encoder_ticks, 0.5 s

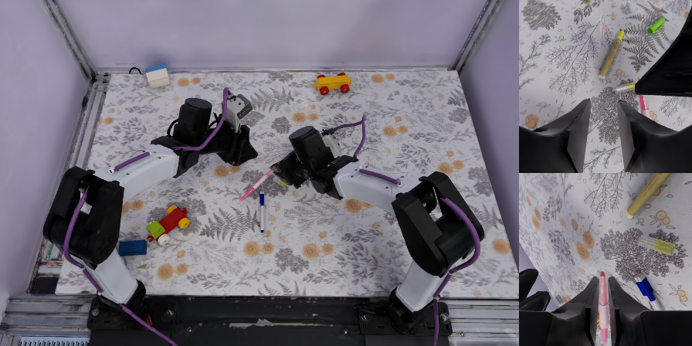R joints 36 98 56 -4 5 81, 347 -22 88, 61 35 -71, -48 -55 -68, 10. L joints -25 98 60 3 30 4, 376 46 130, 44 -75 -49, -77 -60 22, 26. Camera -180 -15 978, 50 4 -87, 2 -100 -3
2455,3167,2683,2006,2100,2968,10,1766,3162,2730,2078,2389,2095,26

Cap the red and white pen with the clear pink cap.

2428,3190,2772,1837,2048,2791,0,1747,3390,2964,2077,2411,2163,38
